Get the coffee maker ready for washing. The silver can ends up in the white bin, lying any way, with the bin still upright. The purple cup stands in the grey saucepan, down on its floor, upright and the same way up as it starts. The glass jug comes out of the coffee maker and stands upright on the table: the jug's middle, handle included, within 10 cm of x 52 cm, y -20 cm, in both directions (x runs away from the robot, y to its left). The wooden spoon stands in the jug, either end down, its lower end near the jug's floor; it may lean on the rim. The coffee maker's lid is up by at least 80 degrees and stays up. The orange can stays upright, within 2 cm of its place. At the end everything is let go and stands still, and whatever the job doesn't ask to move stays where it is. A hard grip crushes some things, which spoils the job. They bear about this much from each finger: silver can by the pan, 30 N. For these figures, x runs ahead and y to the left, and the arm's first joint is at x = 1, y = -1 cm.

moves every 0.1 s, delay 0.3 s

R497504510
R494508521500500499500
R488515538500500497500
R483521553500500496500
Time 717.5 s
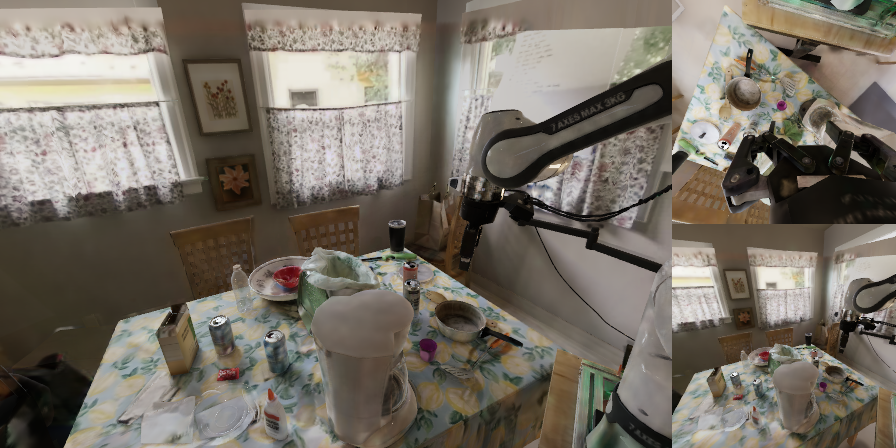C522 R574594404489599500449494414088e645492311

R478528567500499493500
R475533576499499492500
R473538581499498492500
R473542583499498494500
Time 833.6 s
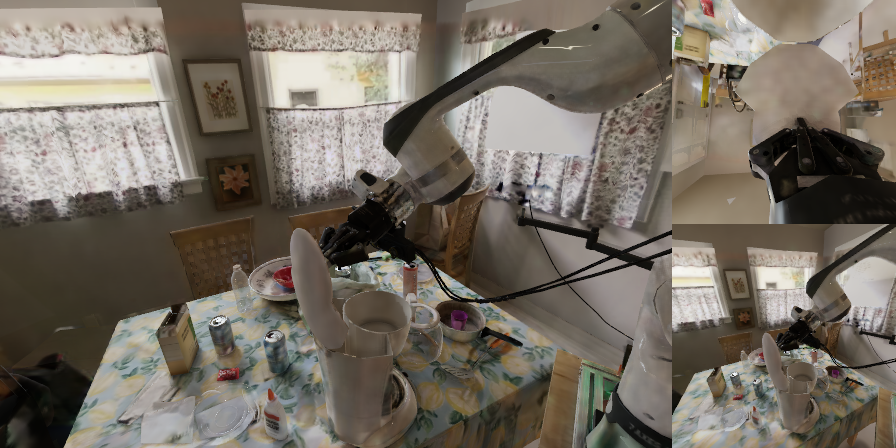C522 R484566360423542452553500415000e620486327

hold
hold
R502498500
R503498500
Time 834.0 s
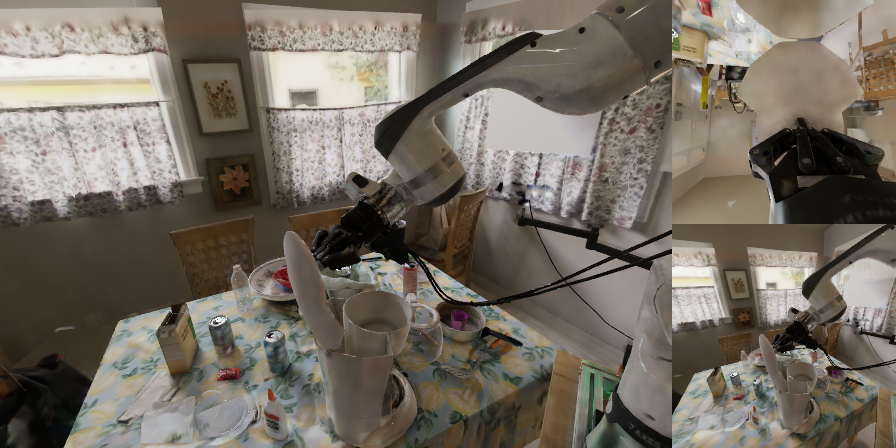C522 R481567360423543452553499415000e617487328

R503499500
R503499500
R503499500
R503499500
R503499500
R503499500
R503499500
R503500500
R503501500
R503501500
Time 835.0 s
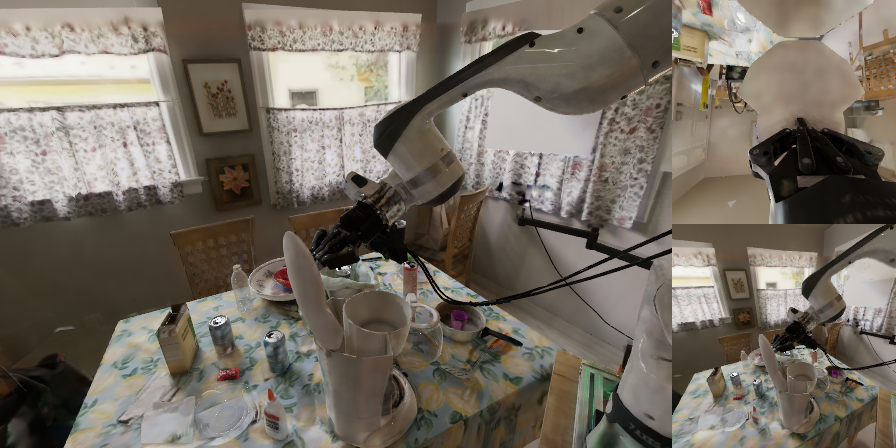C522 R481567360423543452553499415000e617487329

R502501500
hold
hold
hold
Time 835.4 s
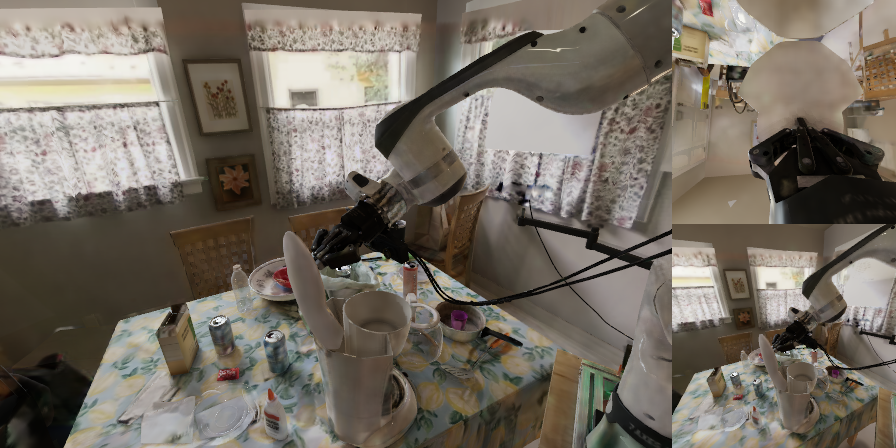C522 R481567360423543452552499415000e617487328

hold
R509495505500499500540
R518490511500499500540
R529484517500499500540
R536481519500499499540
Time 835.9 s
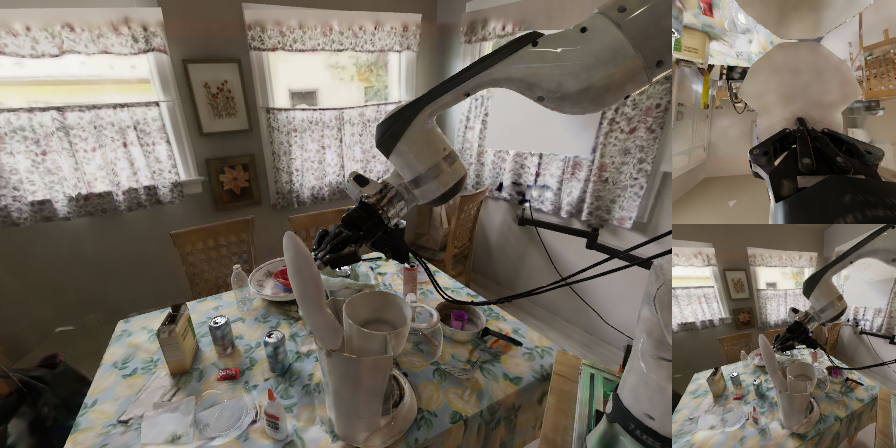C522 R482567360423543453552499415003e618487328

R536481516500499499540
R527487508500498499540
R522490505500498499540
R519493503500498498540
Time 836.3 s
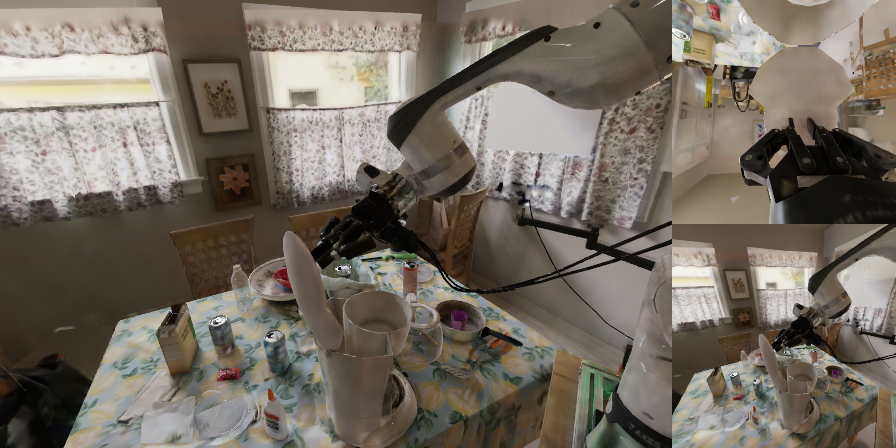C522 R488563366422542453551499414034e621486326

R517495504500498498532
R516495505500498498523
R514496504500498499514
R511497502500498499505
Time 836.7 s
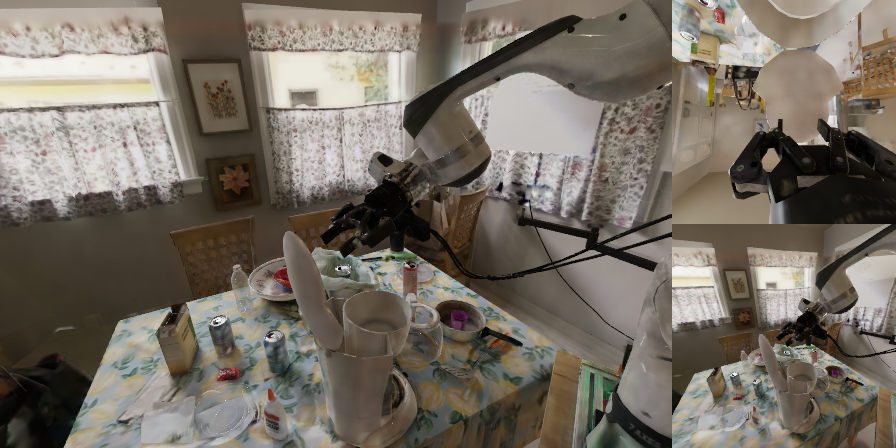C522 R494559369422542453551500414069e626487324

R510498501
R510498501
R511498502500498498500
R511497503
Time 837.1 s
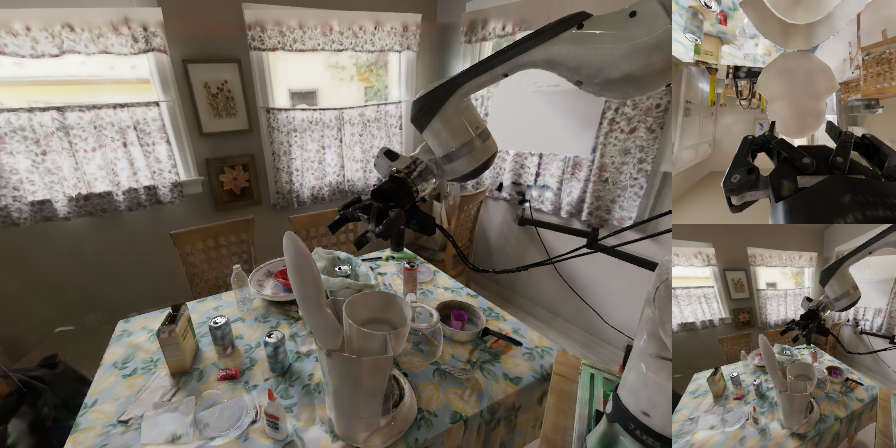C522 R497557371422542454551500414088e627487323

R509498502
R507499500
R505501499
R504502498
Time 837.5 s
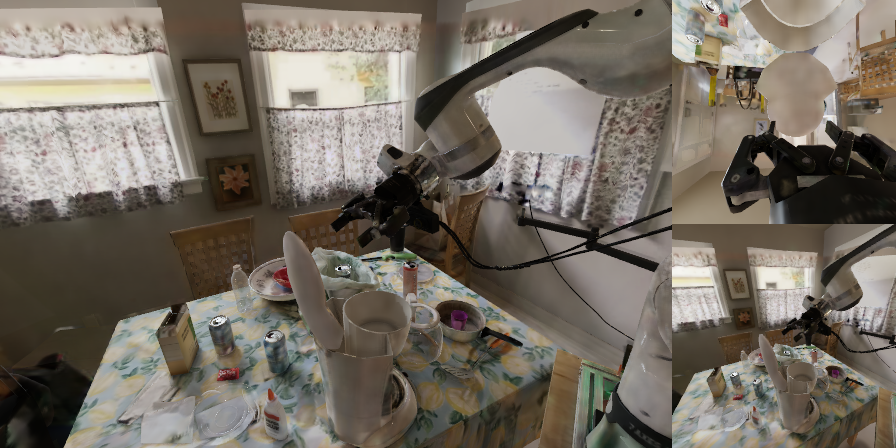C522 R499556372422542453551500414088e628487322

R504502498
R503502498
R503501499
hold
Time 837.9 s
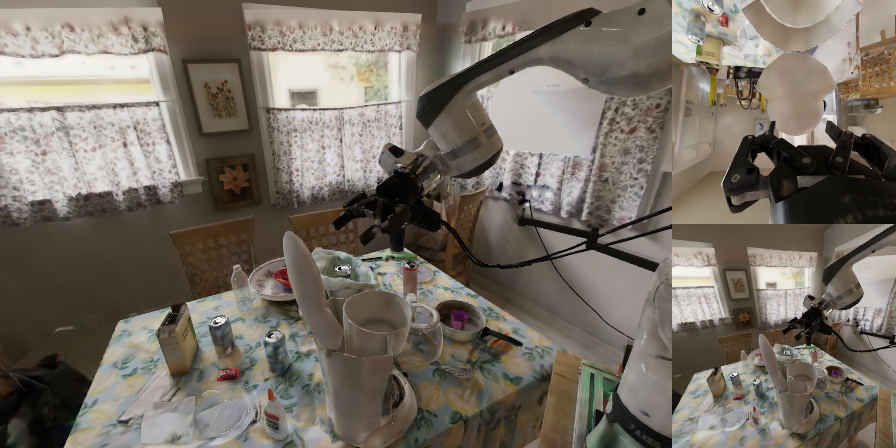C522 R500556372422542453551500414088e629487322

hold
hold
hold
hold
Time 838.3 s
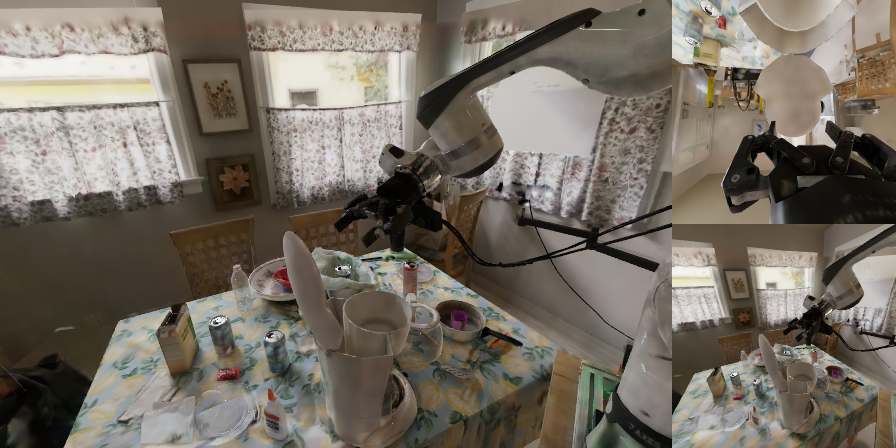C522 R501557372423543452552499415088e629487322

hold
hold
hold
hold
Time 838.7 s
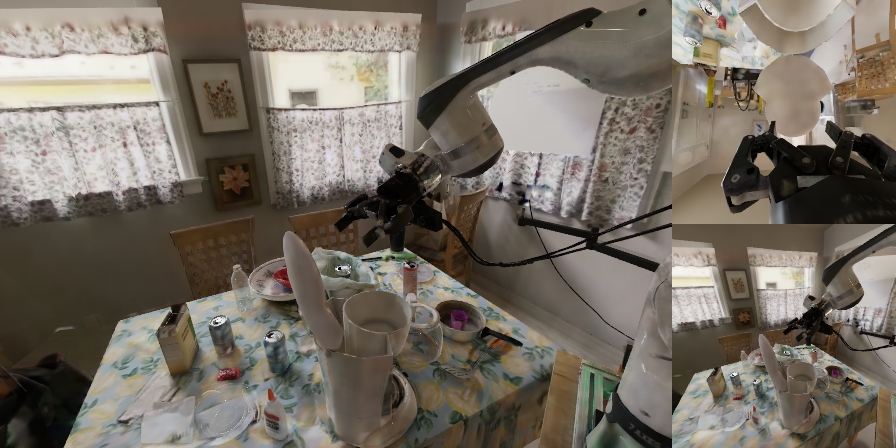C522 R501556372423543452552499415088e629487322

hold
hold
hold
hold
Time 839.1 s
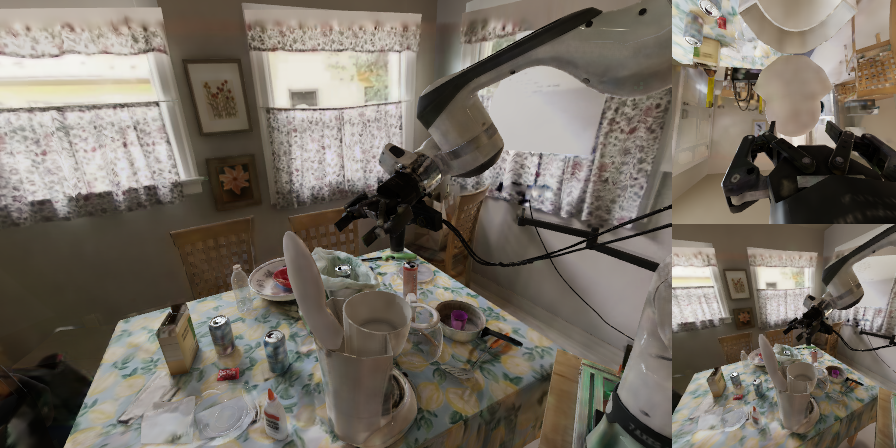C522 R501556372423543452552499415088e629487322

hold
hold
hold
hold
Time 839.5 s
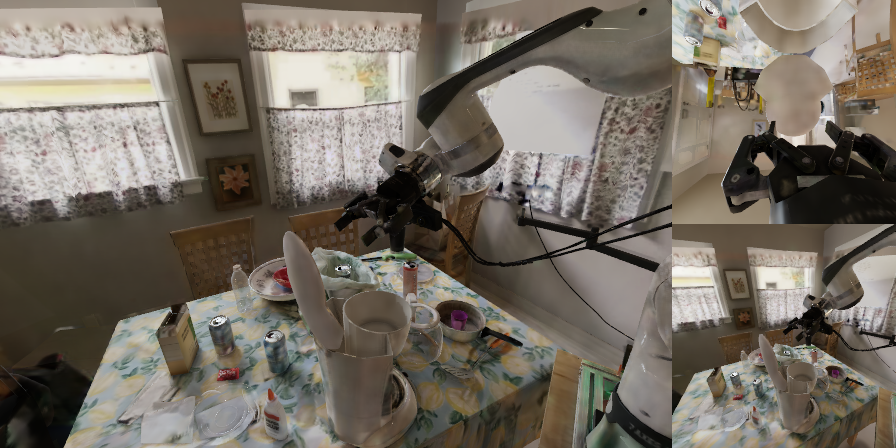C522 R501556372423543452552499415088e629487322

done
